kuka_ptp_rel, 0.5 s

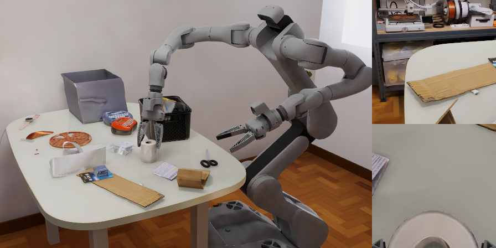R joints 37 -50 -100 -103 84 -53 2, 554 -87 75, 25 34 -91, 81 -59 0, 82. L joints 128 -4 -9 -163 -5 16 -7, 339 257 186, 93 -1 -36, -1 -100 0, 119. Camera 1025 1683 841, -32 -88 -34, -94 34 0

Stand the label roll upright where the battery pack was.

R: PTP_REL {A1 2.79, A2 -0.63, A3 1.25, A4 -1.71, A5 2.81, A6 -3.20, A7 -1.00}
R: GRIP(61.3)
L: GRIP(119.6)
